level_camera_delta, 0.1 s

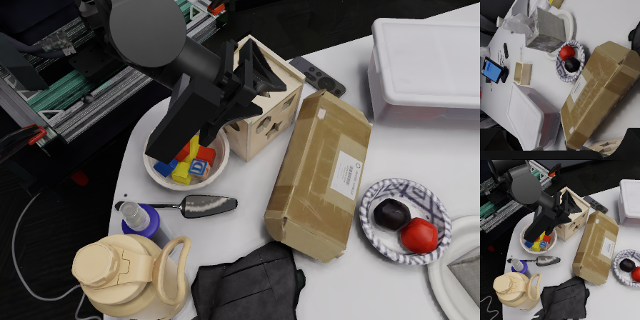R 35 351 273, 80 57 -17, -60 77 -20, 45. Camera 582, 0 89 45, 100 0 0

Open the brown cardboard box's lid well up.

R517537494536507479501
